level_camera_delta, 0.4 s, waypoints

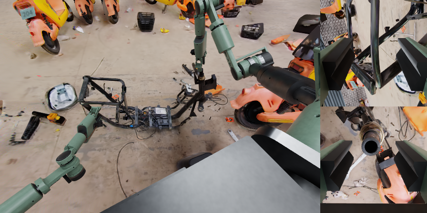R 239 527 760, 24 96 15, 40 -24 88, 44. L -342 663 516, 0 40 92, -15 91 -39, 45. Base. Head -27 50. Camera 1165, 0 76 65, 100 0 0

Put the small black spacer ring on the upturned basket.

R515560506500500500499 L500500500500500500501 B500500500
